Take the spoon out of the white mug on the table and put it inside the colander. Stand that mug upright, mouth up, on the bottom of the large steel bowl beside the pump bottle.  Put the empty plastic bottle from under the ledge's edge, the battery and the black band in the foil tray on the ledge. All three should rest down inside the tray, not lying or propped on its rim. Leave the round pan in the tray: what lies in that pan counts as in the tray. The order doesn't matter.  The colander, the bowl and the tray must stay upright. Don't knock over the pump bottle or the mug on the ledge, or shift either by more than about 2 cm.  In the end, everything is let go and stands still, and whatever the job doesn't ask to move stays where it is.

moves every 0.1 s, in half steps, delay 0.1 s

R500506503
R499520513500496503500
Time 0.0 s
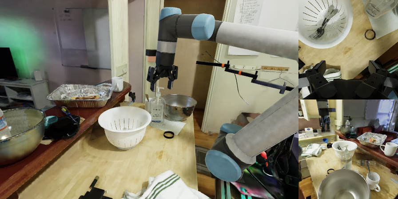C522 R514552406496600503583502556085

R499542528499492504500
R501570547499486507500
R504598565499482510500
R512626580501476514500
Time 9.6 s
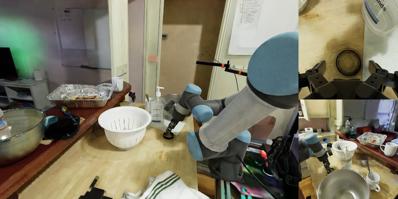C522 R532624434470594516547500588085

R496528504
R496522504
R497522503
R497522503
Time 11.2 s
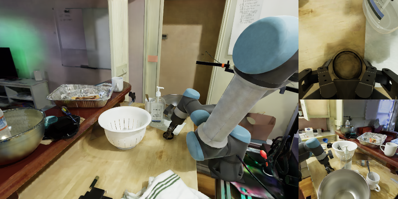C522 R531630435470594516547500588056

R499500499500500500460
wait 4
R500492500
R500484500
R500476500
R500470503
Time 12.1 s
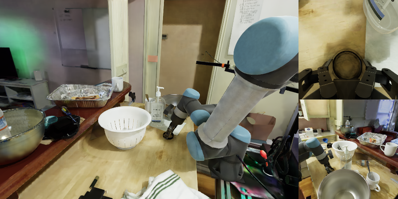C522 R531629434470594516547500588056

R500466503
R500464503
R500472503
R499478504
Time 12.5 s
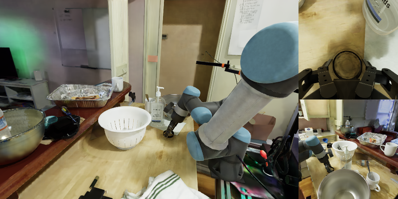C522 R531626434470594516547500588056

R499486504
R499490504
R499494504
R499494504
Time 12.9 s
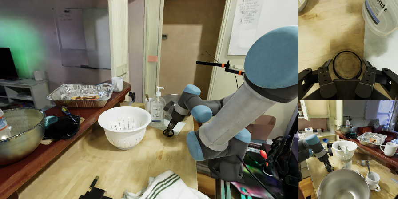C522 R531624434470594516547500588056

R499496504
R500496503
hold
hold
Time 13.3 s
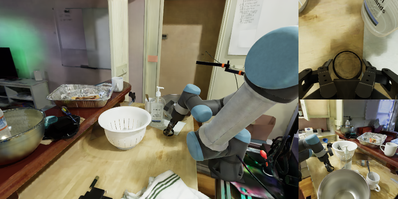C522 R531624435470594516547500588056

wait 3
R496492502
R484462510500504497490
R463418515503510497490
R439368515504516496490
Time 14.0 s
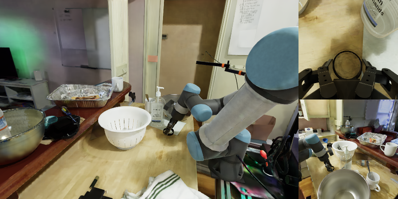C522 R531622435470594516547500588056

R418320508508520497490
R406284492508524499490
R403270473511524502490
R415280460512522505490
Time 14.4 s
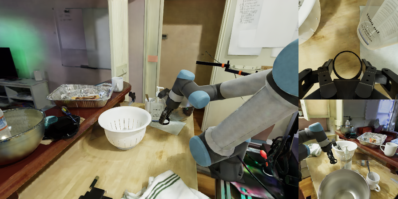C522 R522603437473594521554497584056

R435322459509518505490
R457378467506512505490
R475428477503508503490
R488462487
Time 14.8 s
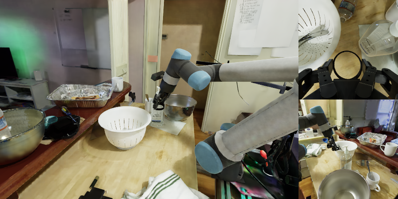C522 R514581433473593526560495580056

R495482493
R497492497
R499496499
hold
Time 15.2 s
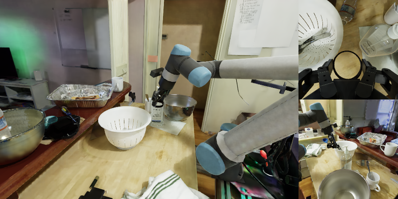C522 R513578431473592527561495579056

hold
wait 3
R495496503
R478482516500502500490
R451462531497506500490
